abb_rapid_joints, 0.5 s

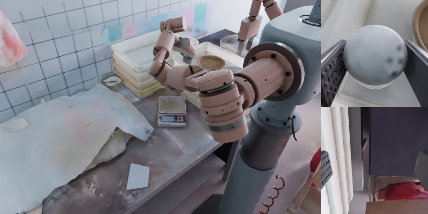R joints -41 58 78 -100 49 138 22, 428 -407 252, 1 1 -100, 4 -100 -1, 82. L joints -148 -108 145 -51 -55 57 25, 589 -113 257, 18 -69 -71, -97 -25 0, 49. Camera -238 761 898, 59 -48 -65, -63 -77 0
T_ROB_R: MoveAbsJ [-41.4,58.5,78.1,-100.4,49.3,137.8,22.2], vmax, fine, tool0;
T_ROB_R: g_MoveTo 81.9;
T_ROB_L: MoveAbsJ [-147.8,-107.9,144.9,-50.8,-55.4,57.5,25.4], vmax, fine, tool0;
T_ROB_L: g_MoveTo 49.3;

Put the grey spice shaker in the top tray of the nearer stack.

T_ROB_L: MoveAbsJ [-147.7,-107.9,145.4,-51.0,-54.8,57.4,25.0], vmax, fine, tool0;
T_ROB_L: g_MoveTo 64.3;
